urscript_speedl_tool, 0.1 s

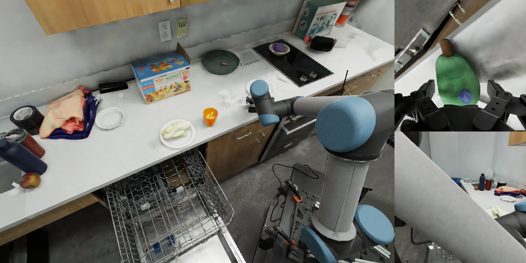R 349 780 779, 32 81 50, -94 20 27, 80. Camera 810, 0 80 60, 100 0 0

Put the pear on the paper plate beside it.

speedl(in_tool([0.000, 0.000, 0.000, 0.00, 0.00, 0.00]), a=5)
rq_move(27)
